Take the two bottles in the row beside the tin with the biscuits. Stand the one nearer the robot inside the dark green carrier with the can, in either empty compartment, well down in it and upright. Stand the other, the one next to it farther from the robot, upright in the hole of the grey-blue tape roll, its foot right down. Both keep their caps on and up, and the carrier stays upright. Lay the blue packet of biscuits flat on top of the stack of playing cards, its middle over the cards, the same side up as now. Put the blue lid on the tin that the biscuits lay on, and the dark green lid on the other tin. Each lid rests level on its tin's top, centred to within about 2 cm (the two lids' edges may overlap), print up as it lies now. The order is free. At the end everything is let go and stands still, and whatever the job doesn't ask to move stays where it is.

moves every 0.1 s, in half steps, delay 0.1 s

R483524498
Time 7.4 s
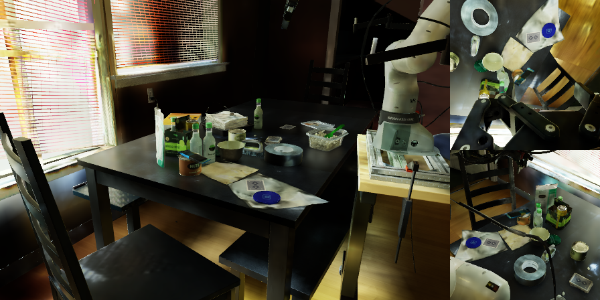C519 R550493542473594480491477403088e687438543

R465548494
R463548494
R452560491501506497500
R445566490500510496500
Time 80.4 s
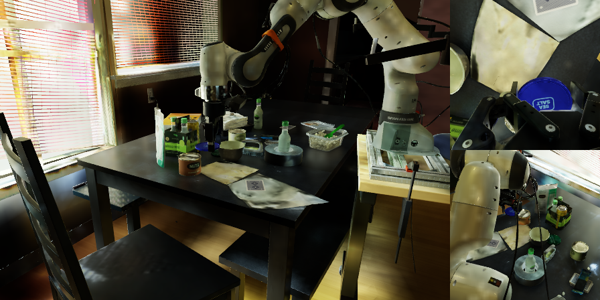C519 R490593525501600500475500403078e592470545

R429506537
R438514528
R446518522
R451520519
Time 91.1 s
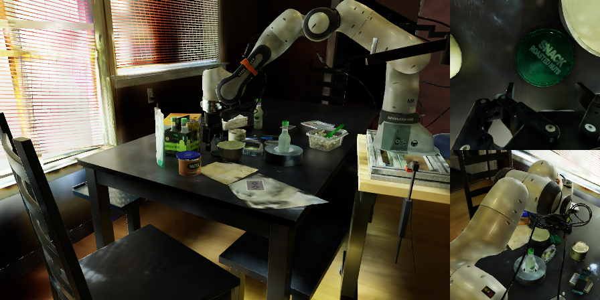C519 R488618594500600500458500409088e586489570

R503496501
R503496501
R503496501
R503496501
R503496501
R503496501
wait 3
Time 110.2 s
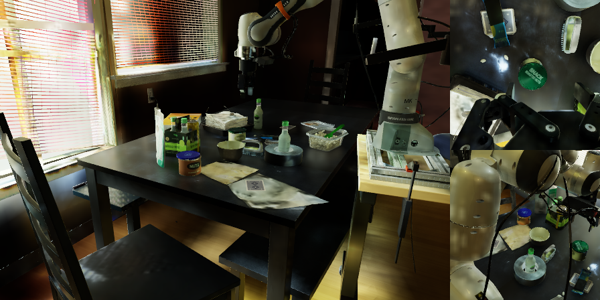C519 R526566620500600500458500409088e621447570

hold
hold
hold
hold
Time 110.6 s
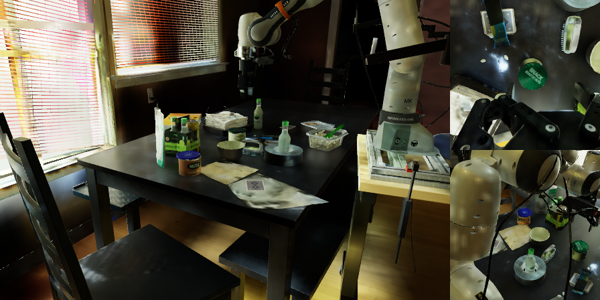C519 R526566620500600500458500409088e621447570

hold
hold
hold
hold
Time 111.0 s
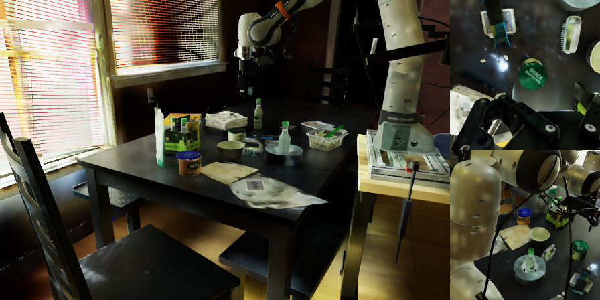C519 R526566620500600500458500409088e621447570

hold
hold
hold
hold
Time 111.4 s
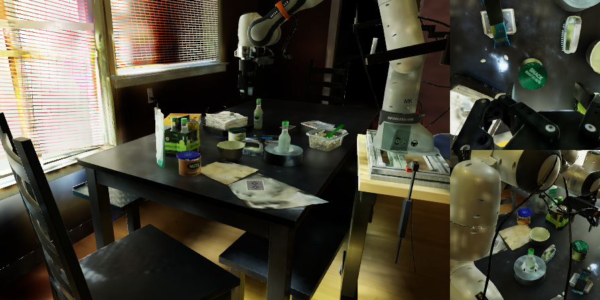C519 R526566620500600500458500409088e621447570

done
